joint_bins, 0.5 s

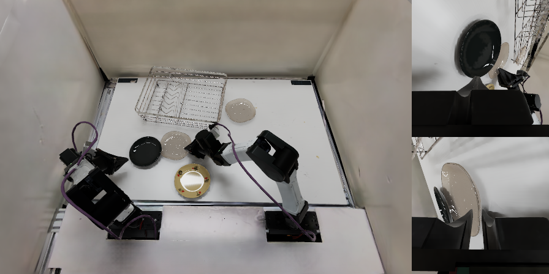R joints 52 119 62 20 7 76, 317 109 19, 59 53 -61, -19 -64 -75, 13. L joints 50 74 34 -30 47 -17, 232 373 82, 71 -30 -64, 51 -40 76, 0. Camera -172 21 943, 51 1 -86, 0 -100 -1

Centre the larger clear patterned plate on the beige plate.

128 123 129 121 129 127 0 128 128 128 128 128 128 0
